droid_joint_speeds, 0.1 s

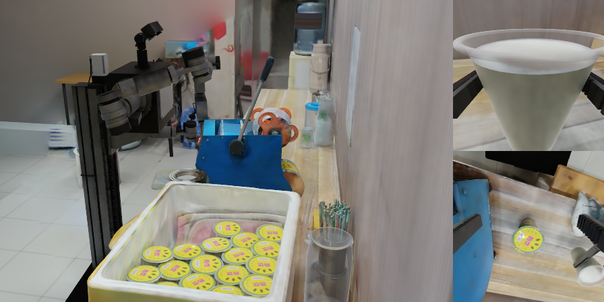R joints 16 114 3 -70 102 91 -97, 231 33 265, 5 1 -100, -21 98 0, 92. L joints -51 -111 94 -129 -61 28 82, 411 260 118, 95 -30 -10, -30 -95 -1, 74. Camera 519 -1777 870, -10 93 -34, 99 10 0

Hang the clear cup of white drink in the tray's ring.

[0.05, -0.04, 0.07, -0.25, 0.01, 0.00, 0.08, 0.00, 0.97, -0.06, 0.70, -0.33, -0.64, -0.29, 1.13, 0.25]
